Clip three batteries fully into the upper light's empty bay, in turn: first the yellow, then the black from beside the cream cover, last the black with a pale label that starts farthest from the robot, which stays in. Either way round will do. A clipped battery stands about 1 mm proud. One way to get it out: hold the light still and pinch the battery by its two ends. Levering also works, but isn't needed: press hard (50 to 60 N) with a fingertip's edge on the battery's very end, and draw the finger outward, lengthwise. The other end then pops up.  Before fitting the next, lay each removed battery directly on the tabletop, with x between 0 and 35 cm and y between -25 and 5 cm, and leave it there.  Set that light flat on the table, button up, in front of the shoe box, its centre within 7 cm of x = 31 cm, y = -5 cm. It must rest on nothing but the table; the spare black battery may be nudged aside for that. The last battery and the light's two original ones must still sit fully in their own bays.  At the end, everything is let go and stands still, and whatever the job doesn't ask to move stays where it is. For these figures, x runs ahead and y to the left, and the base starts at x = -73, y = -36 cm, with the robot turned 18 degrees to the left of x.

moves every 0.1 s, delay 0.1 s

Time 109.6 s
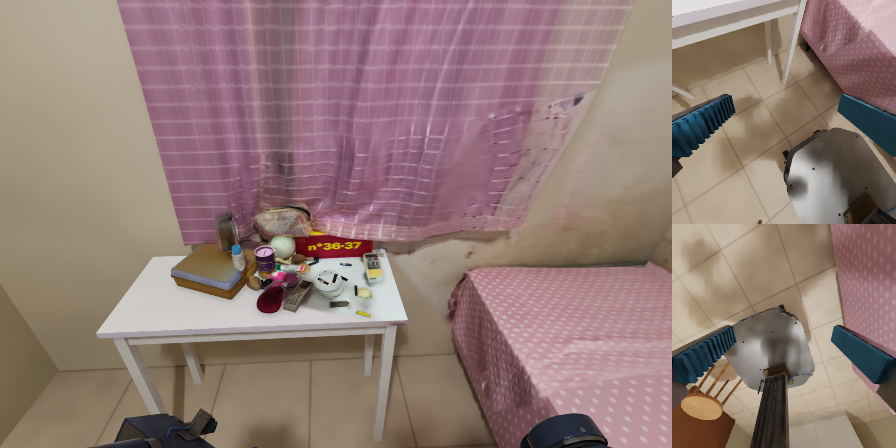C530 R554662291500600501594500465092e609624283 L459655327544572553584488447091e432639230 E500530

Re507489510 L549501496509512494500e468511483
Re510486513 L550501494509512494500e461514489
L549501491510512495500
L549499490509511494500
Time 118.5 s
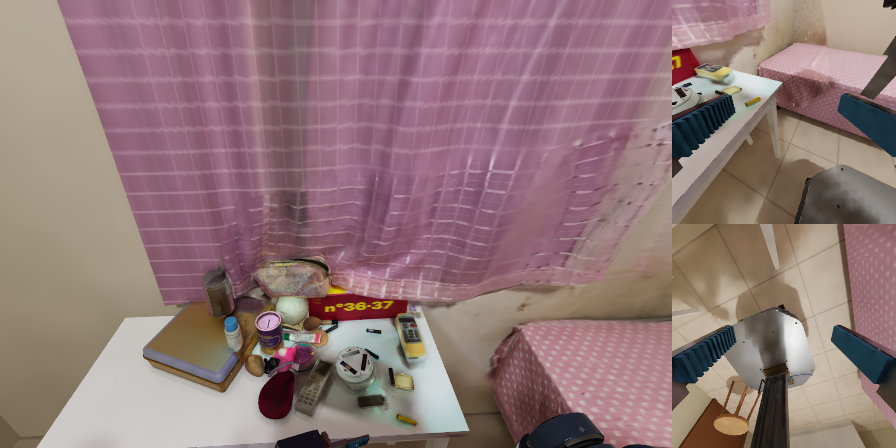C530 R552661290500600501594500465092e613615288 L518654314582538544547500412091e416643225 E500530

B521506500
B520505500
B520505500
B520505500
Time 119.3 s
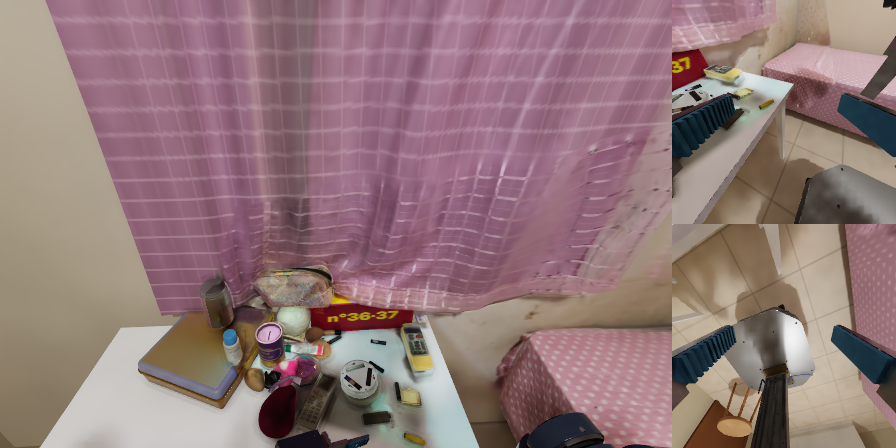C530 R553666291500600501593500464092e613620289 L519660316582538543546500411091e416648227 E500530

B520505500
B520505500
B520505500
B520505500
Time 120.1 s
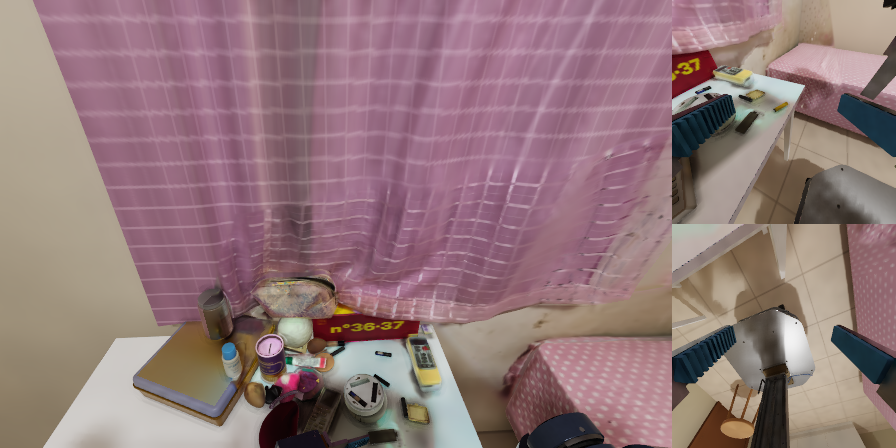C530 R553660290500600501593500464092e613614288 L518653315582538543547500412091e416642226 E500530

B520505500
B520505500
B520505500
B520505500
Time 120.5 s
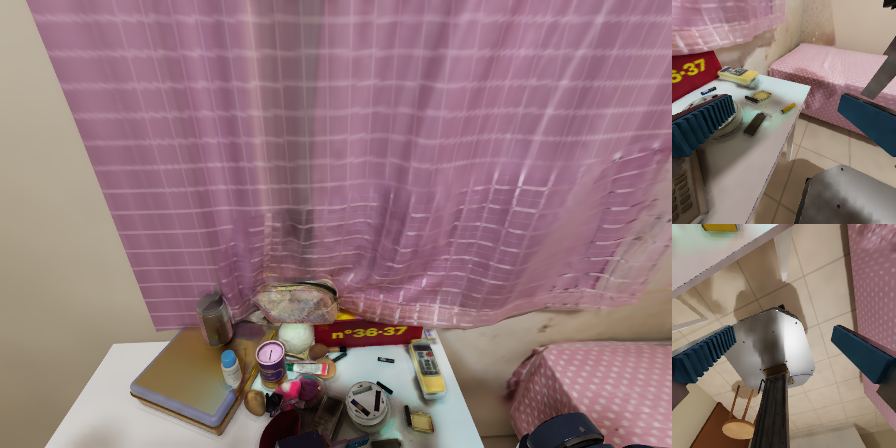C531 R559662292500600501593500464092e619616290 L525655316582538543547500412091e422644227 E500530

B520506500
B520506500
B520506500
B520505499
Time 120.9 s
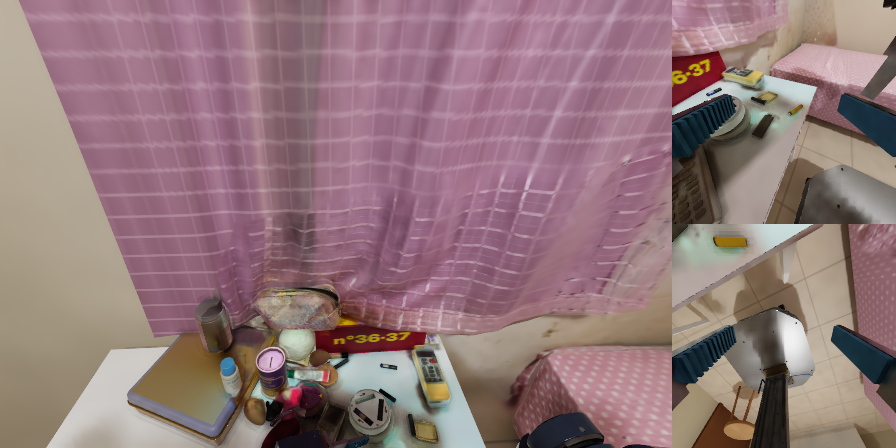C530 R552660292500600501593500464092e613615289 L518654316582538543547500411091e415642227 E500530

B520505500
B521505500
B521505500
B521505500
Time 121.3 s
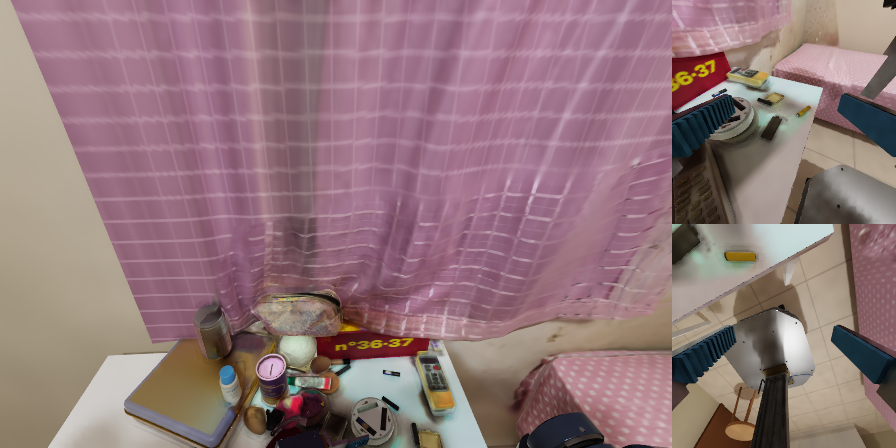C530 R552663292500600501593500464092e613617290 L518657317582538543547500412091e416645228 E500530

B520506500
B520506500
B520506500
B520505500
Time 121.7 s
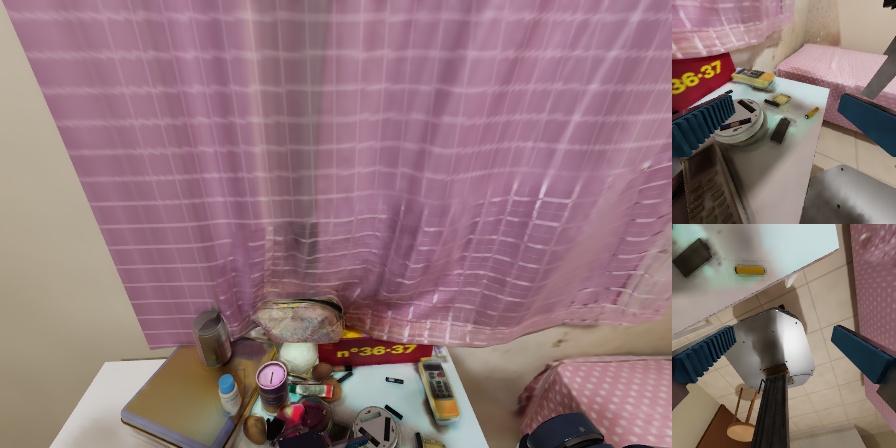C530 R553663293500600501594500465092e613618291 L518657317582538544547500412091e416645227 E500530

B520505500
B520505500
B520505500
B520506499
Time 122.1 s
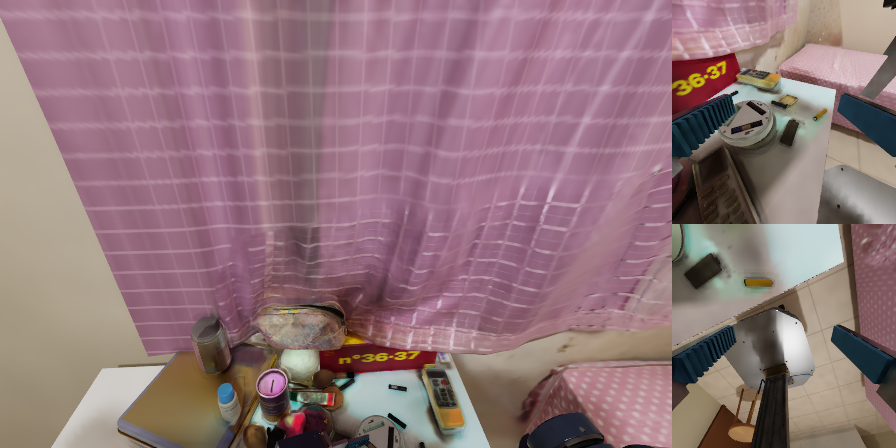C530 R552660285500600501593500462092e612614282 L518653310583538542545500411091e414642223 E500530

B520506500
B520506500
B520505500
B520505499
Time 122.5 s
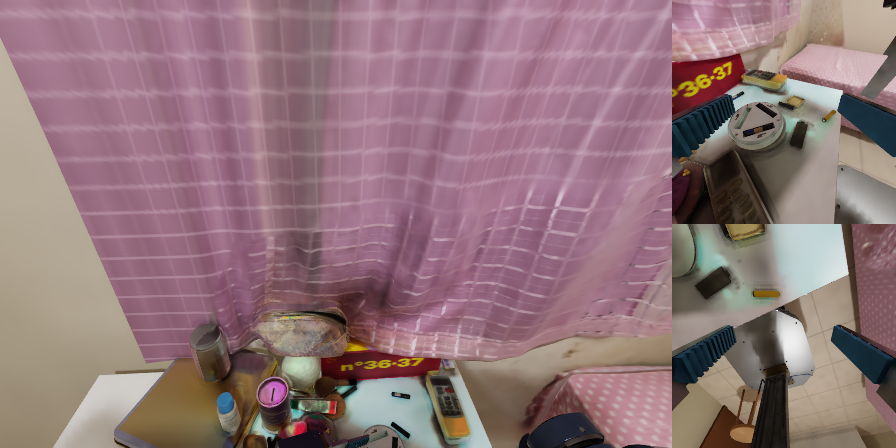C530 R555659292500600501594500465092e616614290 L521653316582538544547500412091e419641227 E500530

B520505499
B520505500
B520505500
B520506500
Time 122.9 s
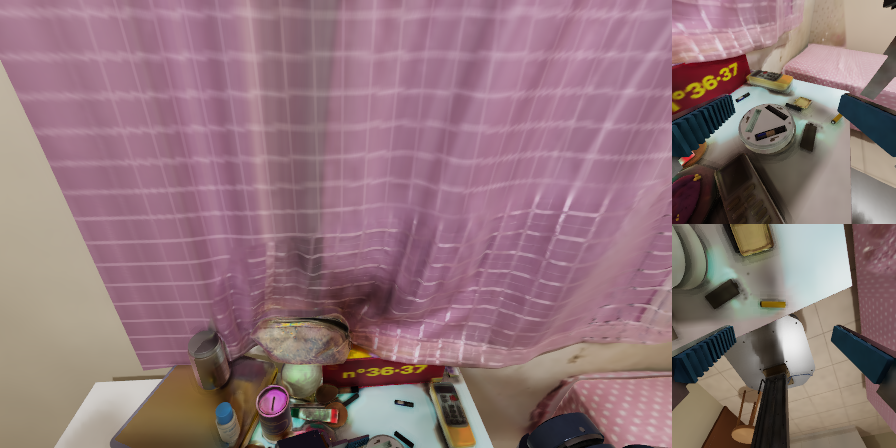C530 R551665289500600501593500464092e611620286 L517659313582538543547500412091e414647224 E500530

B520506500
B516505500
B511503500
B506502500
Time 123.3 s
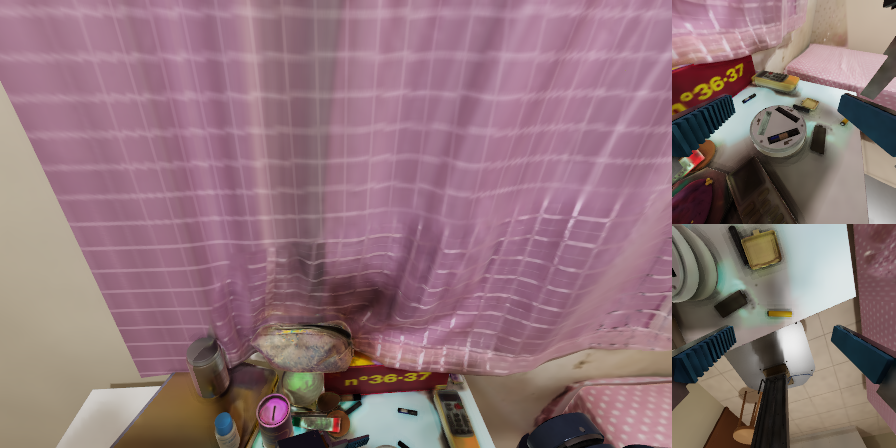C530 R553662292500600501594500465092e614616290 L519655316582538544547500412091e417644226 E500530

hold
hold
hold
E450650
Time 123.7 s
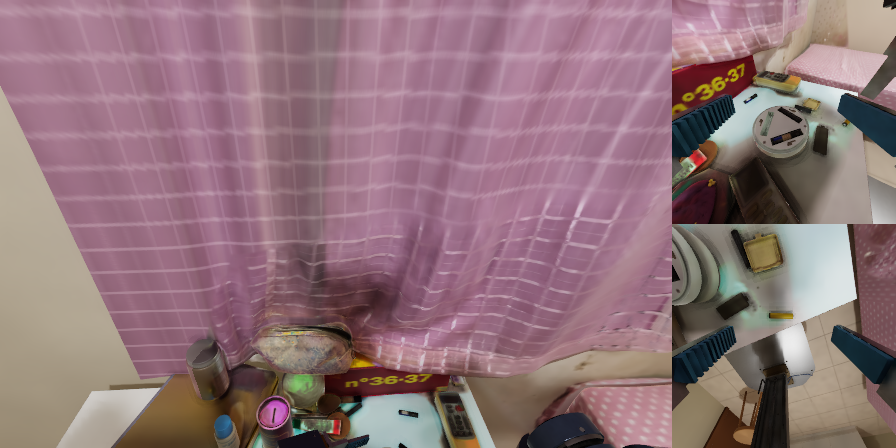C530 R554662291500600501594500465092e614616289 L519655315582538544547500412091e417644226 E499534

E450650
E483603
E499533
hold
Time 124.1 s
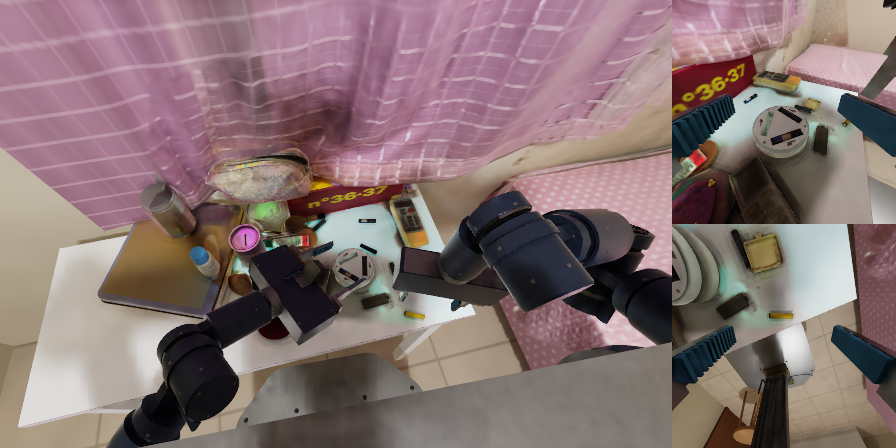C559 R542651296500600501598500480092e602605304 L504644315574538556561500421091e418633210 E490559

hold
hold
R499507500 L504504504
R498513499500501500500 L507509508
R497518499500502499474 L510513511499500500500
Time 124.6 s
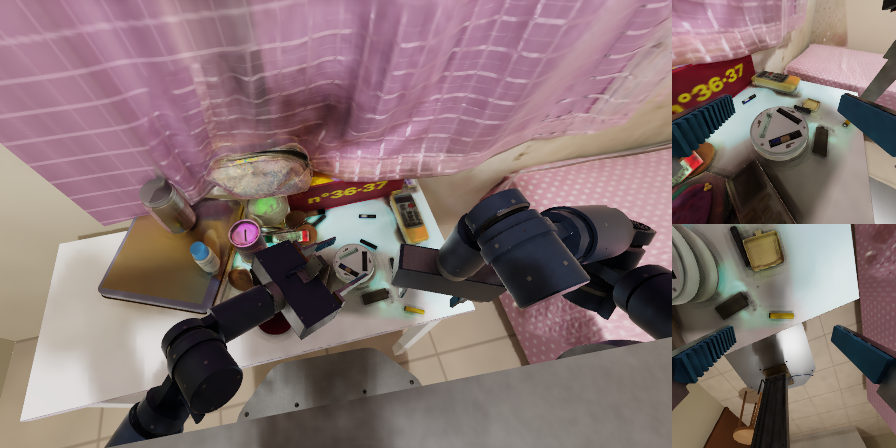C560 R542652296500600501598500480092e603605303 L506645316574537556560500420091e418633211 E490560

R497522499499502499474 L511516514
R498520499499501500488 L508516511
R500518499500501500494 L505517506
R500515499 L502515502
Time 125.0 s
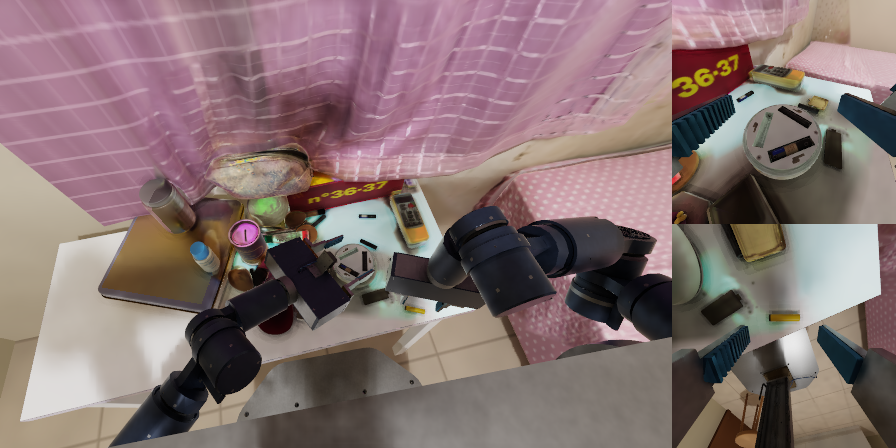C560 R541661296500600500597500477064e604608301 L510652320574538556560499420091e420632216 E490560

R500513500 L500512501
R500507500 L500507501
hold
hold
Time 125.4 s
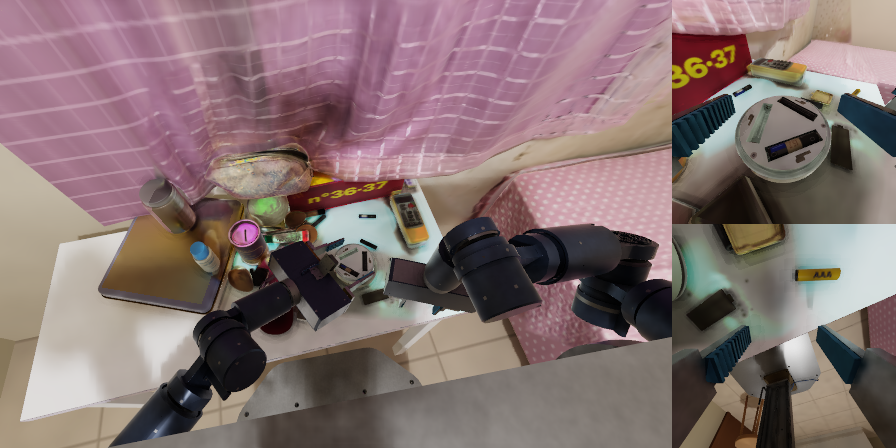C560 R541665296501600500597499477063e605609299 L510656321574538556560499420091e419632216 E490560

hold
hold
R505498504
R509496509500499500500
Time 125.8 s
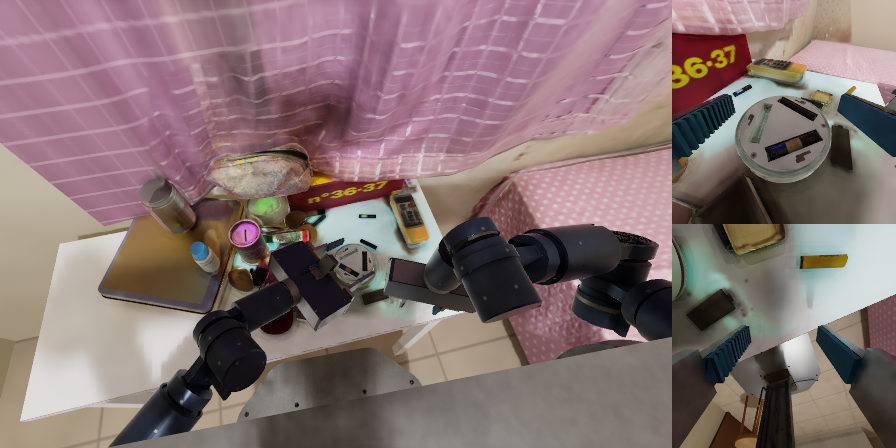C560 R541666296501600500597499477063e606609299 L510656321574538556560499420091e419632216 E490560

R516495517
R522494522500499500500
R520498521
R517502518
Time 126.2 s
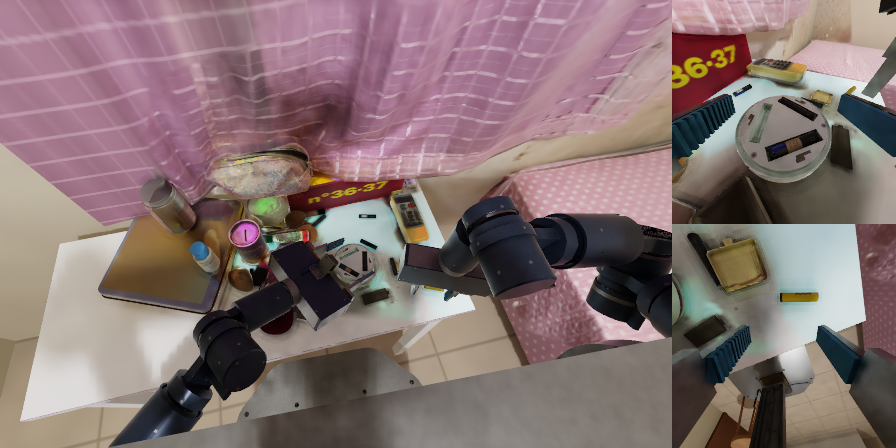C560 R549664303501600500598499479063e613607300 L510657321574538556560499420091e419632216 E490560

R513504513500500500500
R509505509
R504503504
hold
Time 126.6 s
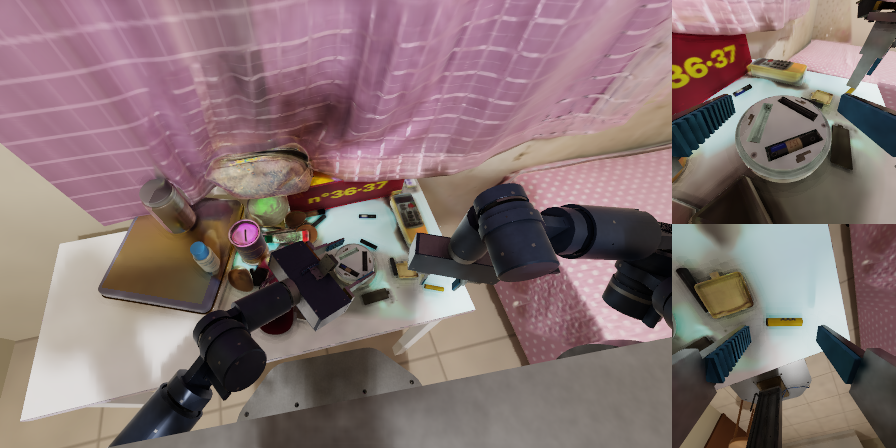C560 R554666308501600500598499479063e619605300 L510657321574538556560499420091e419632216 E490560

hold
hold
R500506500500499501495 L499504500500501501500
R501513501501499501495 L499508501
R501513501 L499510501
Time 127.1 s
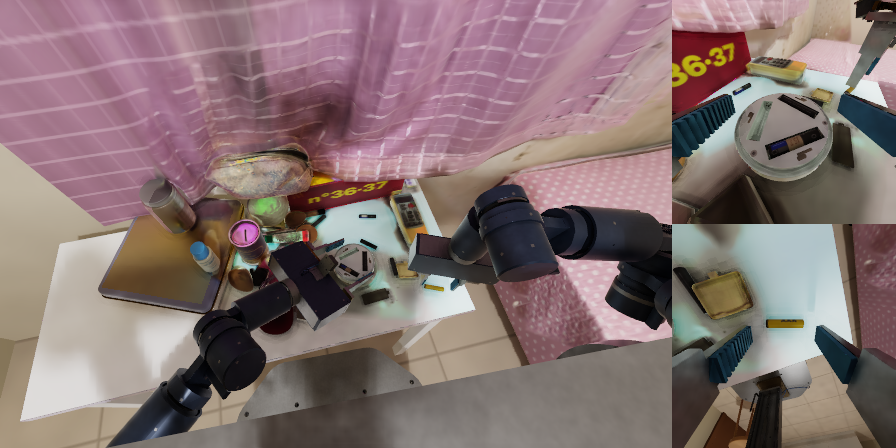C560 R554667308500600500598500480060e620605299 L510658321574538555560499420091e418633217 E490560

R501512500 L499511501
R500510500 L500511500
R500508500 L500510500
R500504500 L500510500
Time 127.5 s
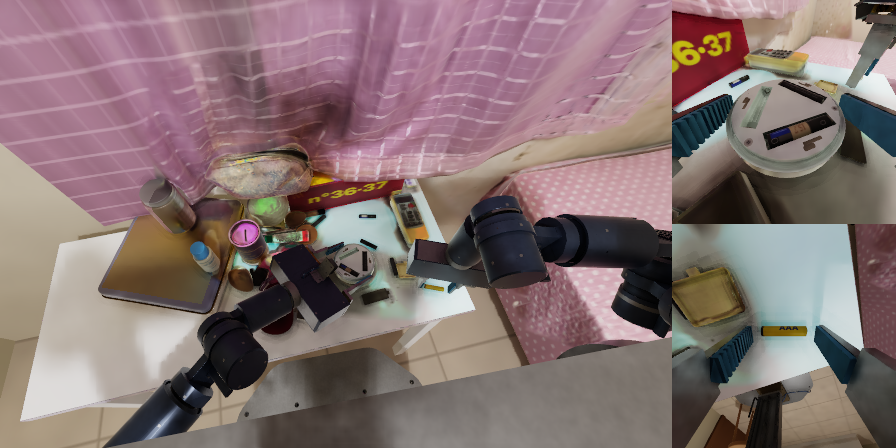C560 R554672308500600501598501480059e621607298 L510663321574538555560499420091e417633218 E490560

L500510500
L500506500
hold
R500499500500500500471 L499500500500500500482
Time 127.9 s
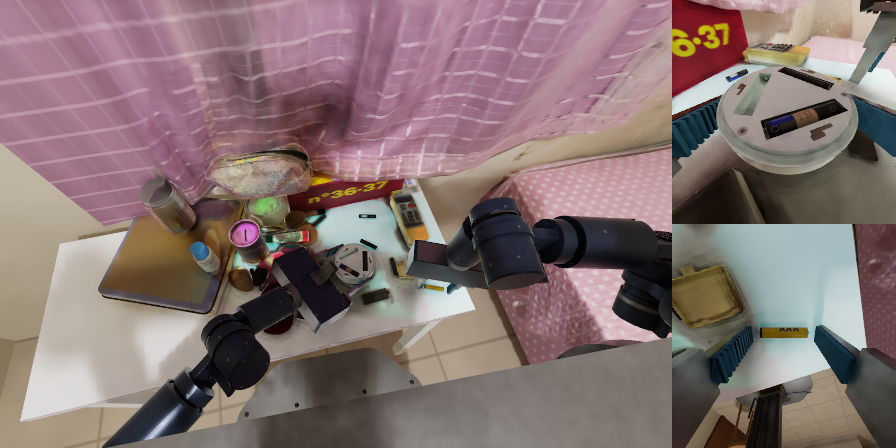C560 R554673308500600501598500480059e621607297 L510665321574538555560500420092e416633218 E490560

R500499500500500500471 L499499500500500500482
R500500500500500500487 L500500500500500500484
R500500500500500500487 L500500500500500500484
R500499500500500500487 L500499500500500500484
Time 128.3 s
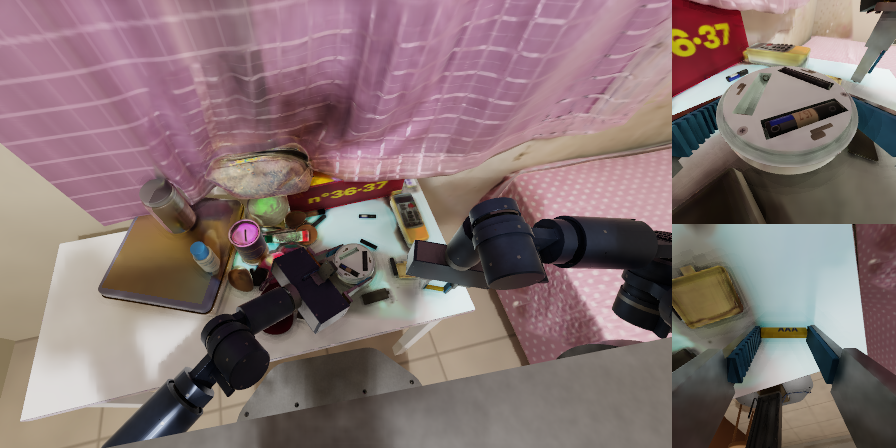C560 R554673308500600501598501480044e621607298 L510665321574538555560499420091e416633219 E490560

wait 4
R500492500
R500485500500499500490
R500472500500497500490
R500461500500496500490
R491457503500493500490
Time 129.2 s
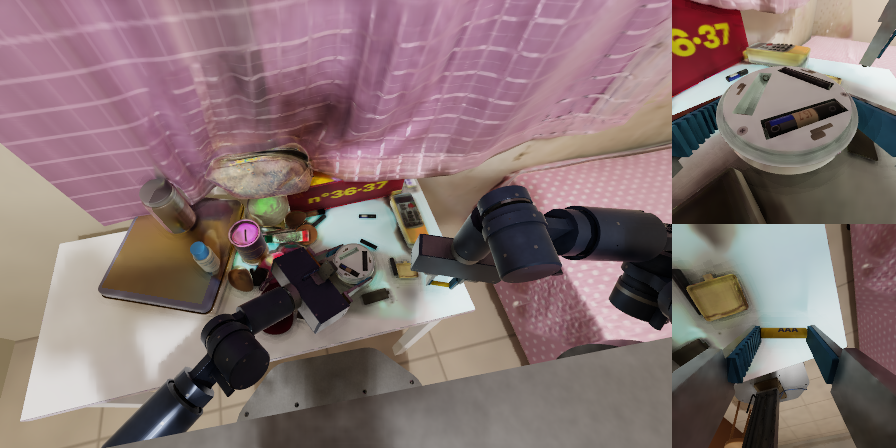C560 R555664309500600501598500482044e620604301 L510665321574538555560499420091e416633219 E490560

R483456506500490500490
R467473511501485500490
R453491515501482500490e453494513
R449496516501482501490e451497507
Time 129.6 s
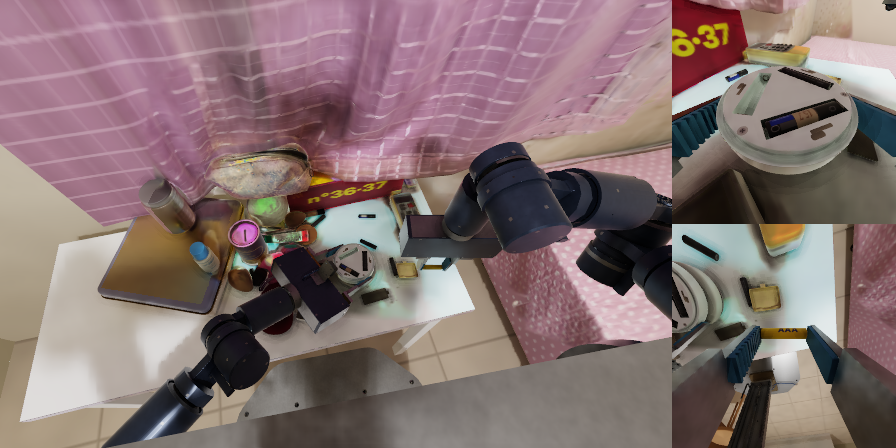C560 R542651313501600501600499505044e606596310 L510665321574538555560499420091e416633219 E490560

R449498515500482501490
R449499515500482500490
R449499515501482500490
R454499513501483500490e455495494
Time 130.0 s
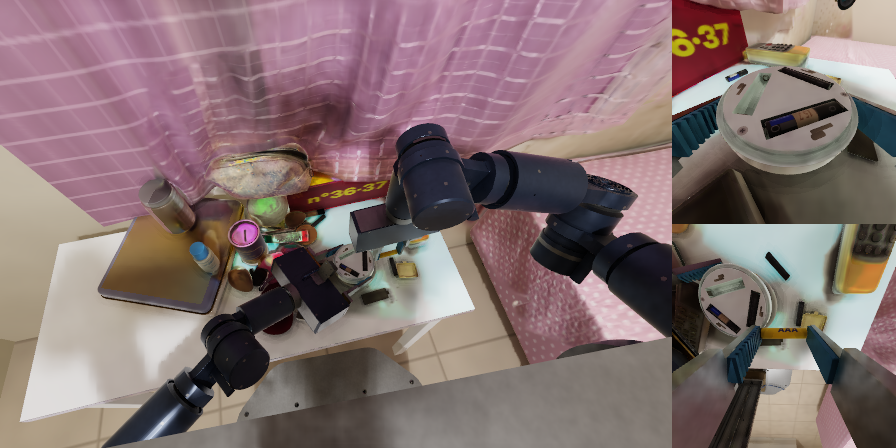C560 R523650320500600502596499529044e588593312 L510665321574538555560499420091e416633218 E490560

R459499512501485500490e458498489
R472508506500491500490
R485514504500496501490
R494514502
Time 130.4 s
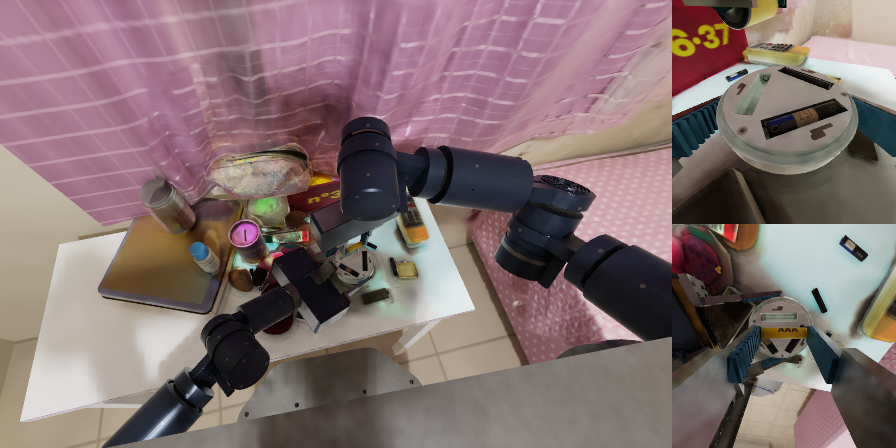C560 R507653324499600502588500548044e574592310 L510665321574538555560499420091e416633218 E490560

R499512500e496514489
R500506500e496512491
R500502498
hold
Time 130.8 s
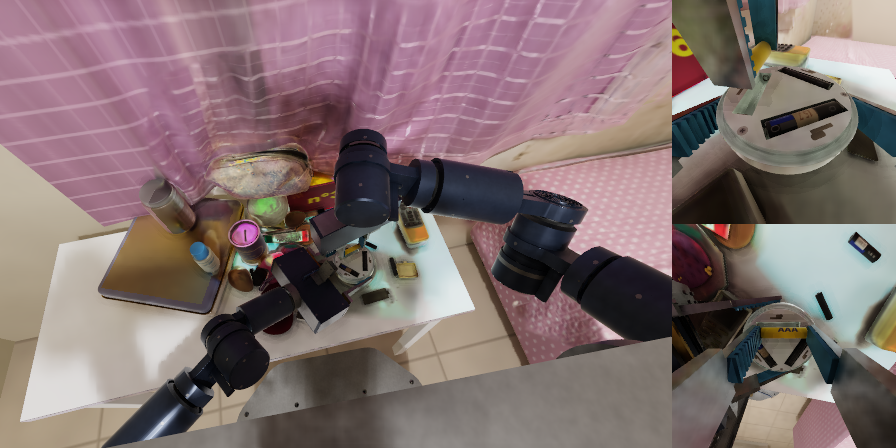C560 R507657325499600503588499547044e573595307 L510665321574538555560499420091e416633218 E490560

hold
R498503500499500499490
R496507499498499498490
R497507499
R498506499
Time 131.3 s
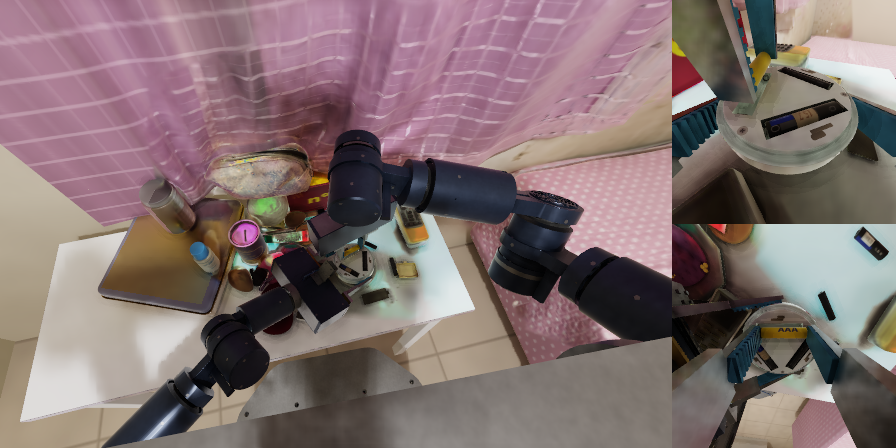C560 R507659325501600501588499548044e571595306 L510665321574538555560499420091e416633218 E490560

R499506499e496508492
R500506500e496509491
R500503499
hold
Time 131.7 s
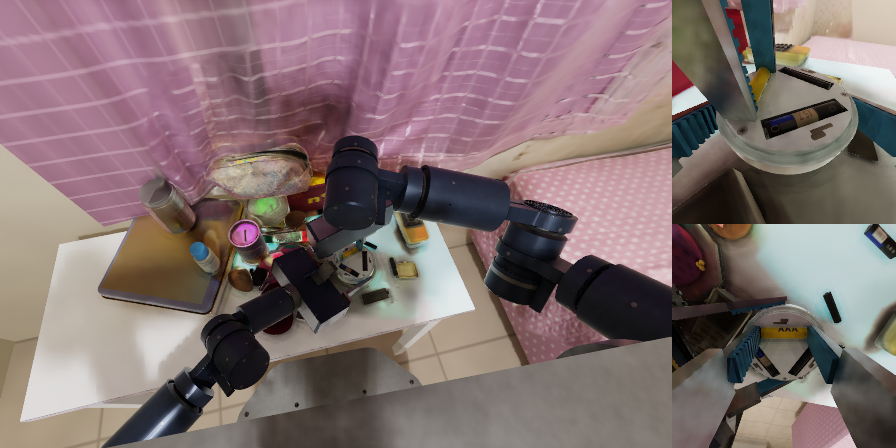C560 R506661325501600501588499548044e570597305 L510665321574538555560499420091e416633218 E490560

R500499500499500500514
R500498500499500500505
R500496500
R500495500
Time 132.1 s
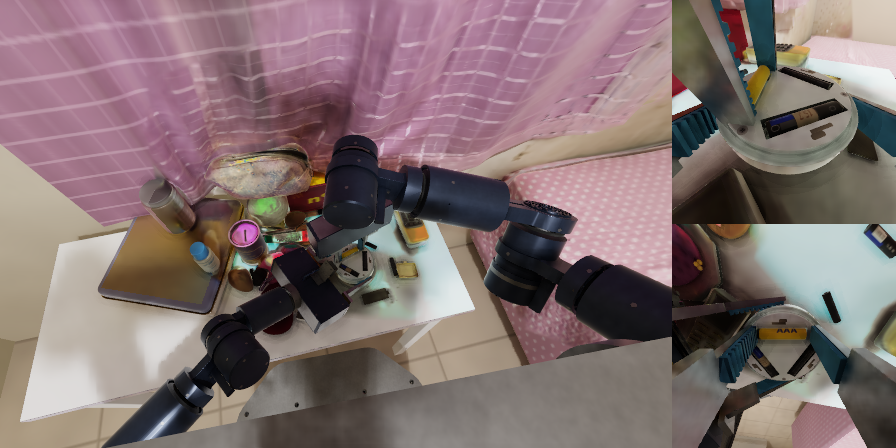C560 R507661325501600500588499548050e570597304 L510665321574538555560499420091e416633218 E490560

R500494500e496502496
R500494500e495502496
R499498499500500500477
R500500500500500500477
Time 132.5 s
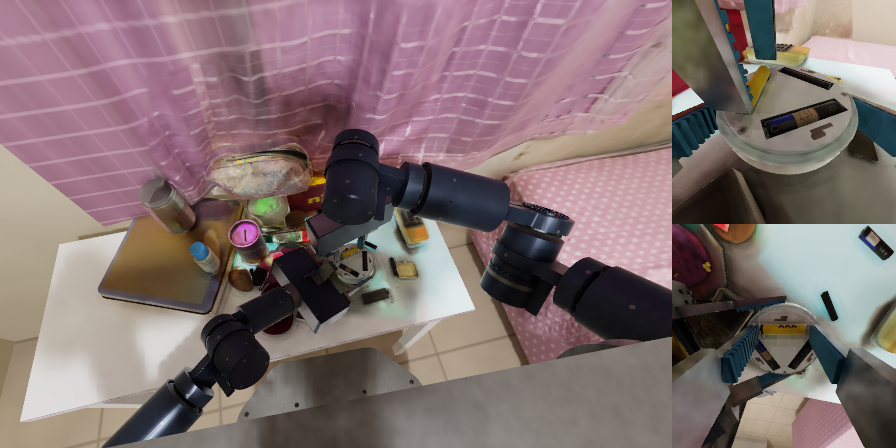C560 R506658325501600500588499548032e569597304 L510665321574538555560499420091e416633218 E490560

R500503500500500500494
R500505500
R500506500
R500506500
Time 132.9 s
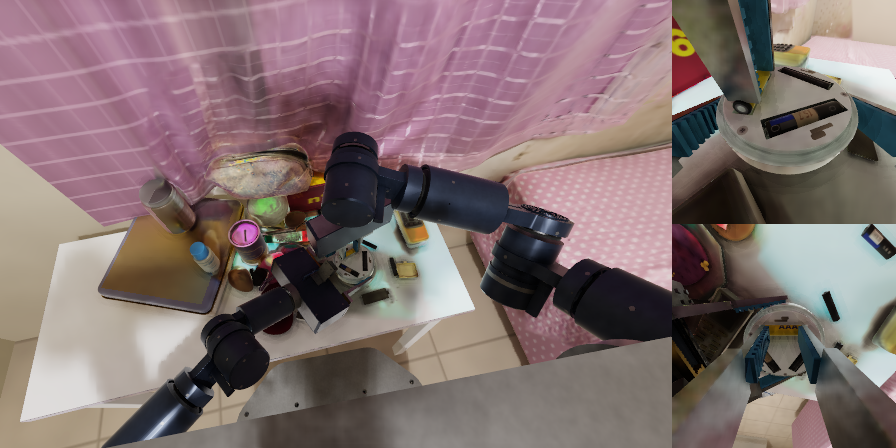C560 R506660325501600500588499548028e569598303 L510665321574538555560499420091e416633218 E490560

R500503499
Re497502496
R500497500e496501497
R500494500
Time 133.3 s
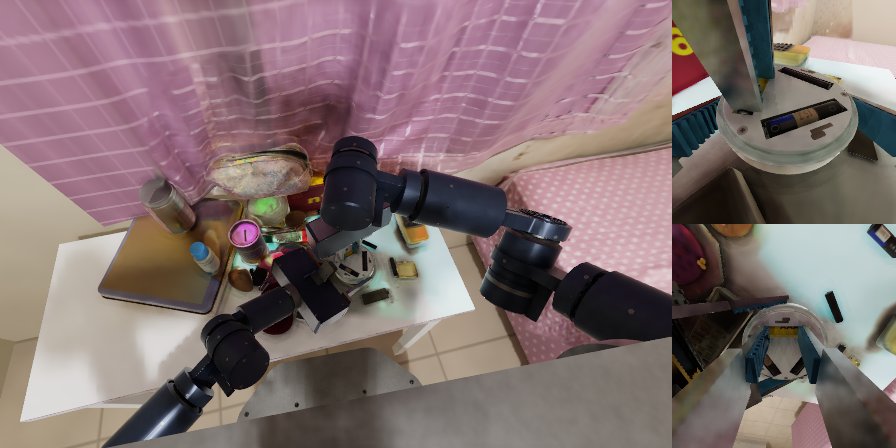C560 R506661324501600500588499548027e569599303 L510666321574538555560499420091e416633218 E490560

R500494500499500500522
R499496500499500500522
R499498500500500500506
hold
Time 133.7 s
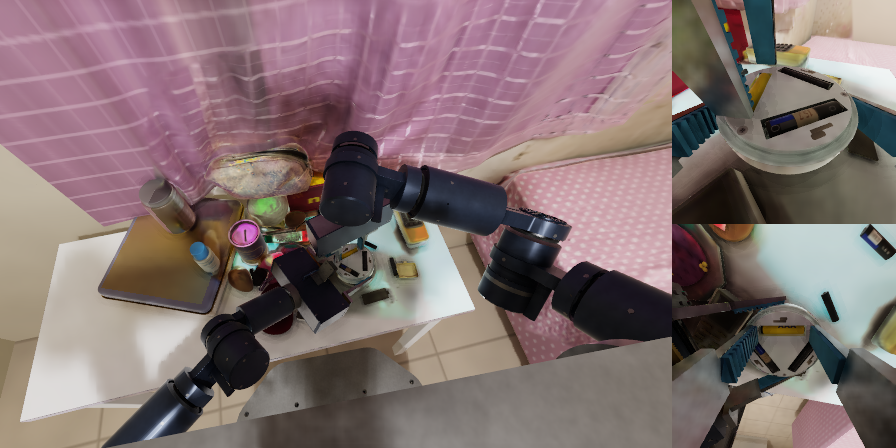C560 R506659325501600500588499548049e568599303 L510665321574538555560499420091e416633218 E490560

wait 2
R501502500
R501505500
R500505500
R500504500500501501500
R500503500
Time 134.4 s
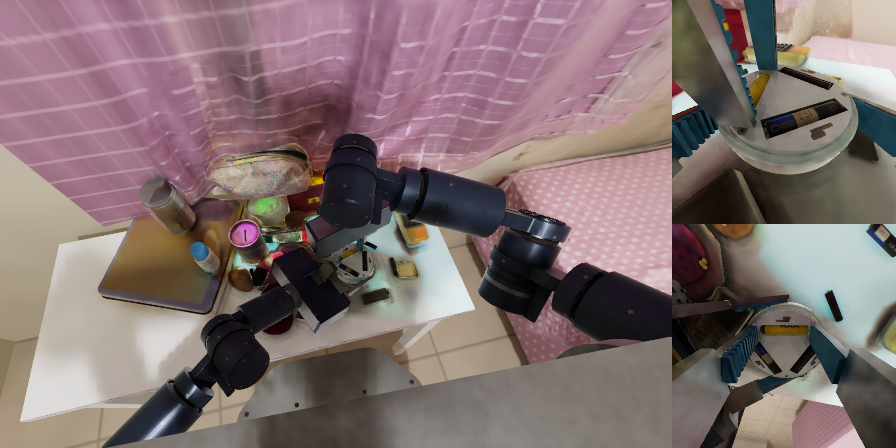C560 R506661324500600500588500548049e568599302 L510665321574538555560499420091e416633218 E490560

R500503500
hold
hold
hold
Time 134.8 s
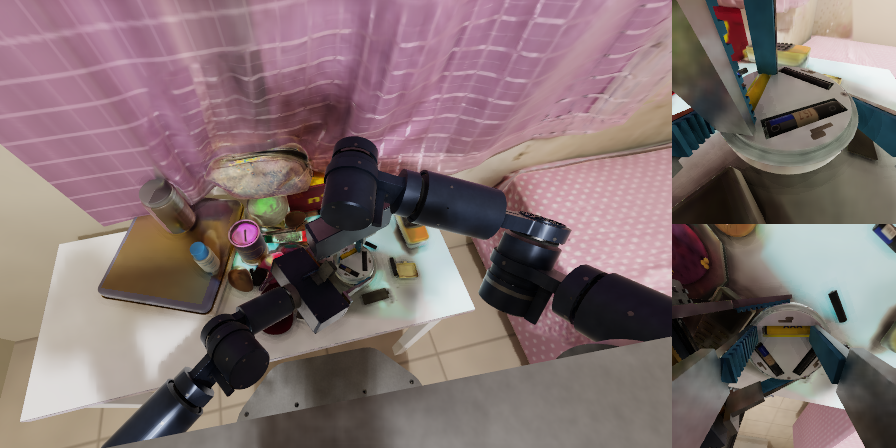C560 R505661324499600500588501548049e569600302 L510666321574538555560499420091e416633218 E490560

hold
R500500500500500500481
R500500500500500500481
R499500500500500500492
R500500500500500500495
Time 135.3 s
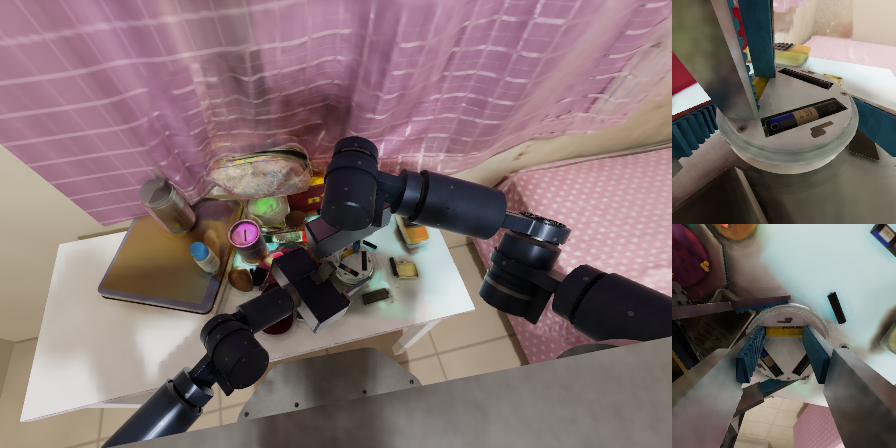C560 R505661324499600500588500548036e569600302 L510666321574538555560499420091e416633218 E490560

R500500500499500500495
R500500500499500500495
R500500500500500500505
hold
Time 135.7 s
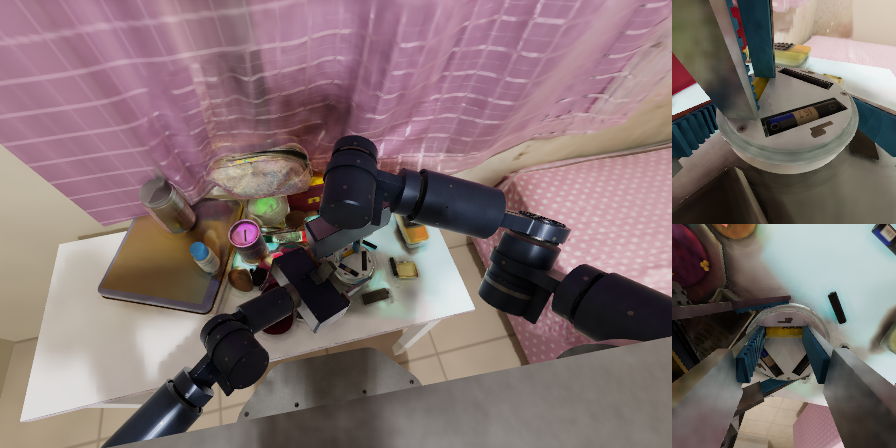C560 R505661324500600500588501548036e568599302 L510666321574538555560499420091e416633218 E490560

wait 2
R500494500
R500489500
R501488500
R500487500
R500493500500500500518
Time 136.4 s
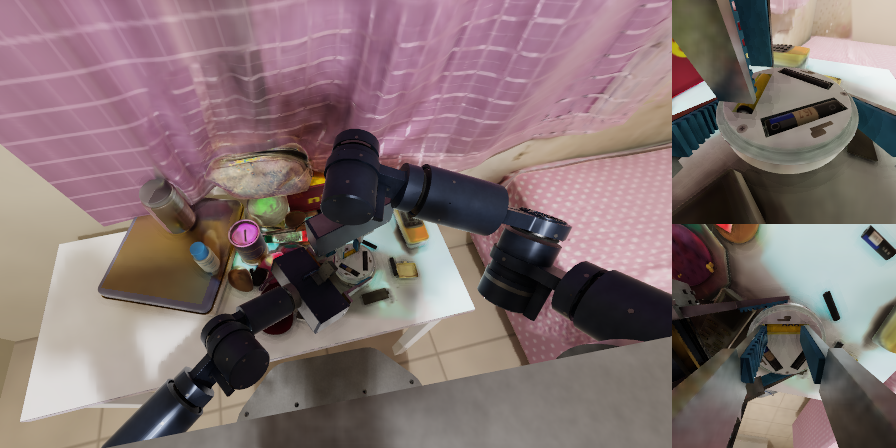C560 R506657325500600500588500548032e568598303 L510665321574538555560500420091e416633218 E490560

R500498500500500500519
hold
hold
hold
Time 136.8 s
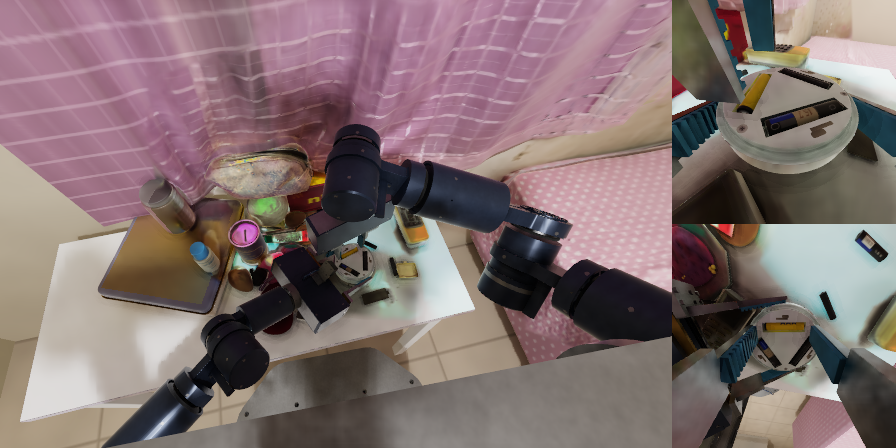C560 R506657325500600500588500548050e568598303 L510665321574538555560499420091e416633218 E490560

hold
R500504500
R500508500
R500505500
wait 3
